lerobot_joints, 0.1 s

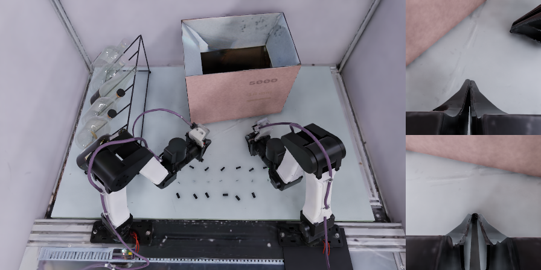R joints 26 115 20 82 0 0, 362 -131 22, 88 42 -22, 43 -90 -1, 8. L joints -41 107 27 66 0 0, 322 22 55, 73 -65 -22, -66 -75 1, 0. Camera -183 9 954, 51 3 -86, 2 -100 -3
{"right_j1.pos": 25.8, "right_j2.pos": 115.2, "right_j3.pos": 20.4, "right_j4.pos": 81.6, "right_j5.pos": -0.3, "right_j6.pos": 0.4, "right_grip.pos": 9, "left_j1.pos": -41.0, "left_j2.pos": 106.7, "left_j3.pos": 27.0, "left_j4.pos": 66.3, "left_j5.pos": 0.4, "left_j6.pos": -0.5, "left_grip.pos": 0}

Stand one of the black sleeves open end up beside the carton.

{"right_j1.pos": 25.8, "right_j2.pos": 115.2, "right_j3.pos": 20.8, "right_j4.pos": 80.1, "right_j5.pos": -0.2, "right_j6.pos": 0.2, "right_grip.pos": 0, "left_j1.pos": -41.0, "left_j2.pos": 106.7, "left_j3.pos": 27.0, "left_j4.pos": 66.3, "left_j5.pos": 0.4, "left_j6.pos": -0.5, "left_grip.pos": 0}
